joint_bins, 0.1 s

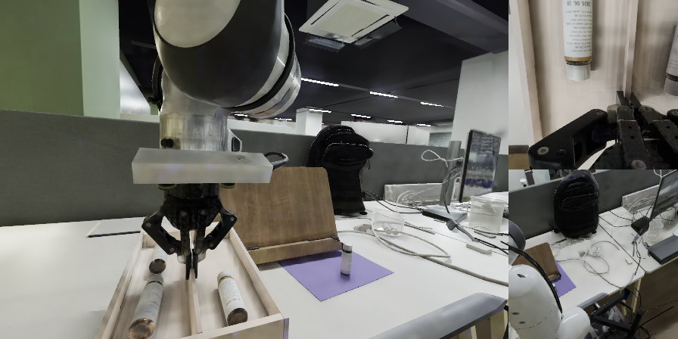R joints 8 8 29 -148 -10 157 48, 348 280 126, 1 0 -100, 4 100 0, 5. Camera 51 311 305, 92 -39 -10, -38 -92 5

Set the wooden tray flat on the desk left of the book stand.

132 134 128 135 125 125 134 0
